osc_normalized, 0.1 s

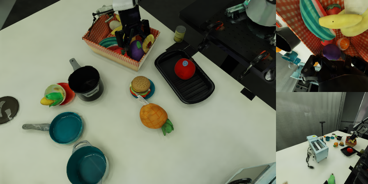R 478 -233 77, 17 47 -87, -98 3 -17, 77. Camera 791 121 650, -30 -34 -89, -74 67 0

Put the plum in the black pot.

[0.000, -0.004, 0.001, -0.004, -0.001, -0.001, 0.20]
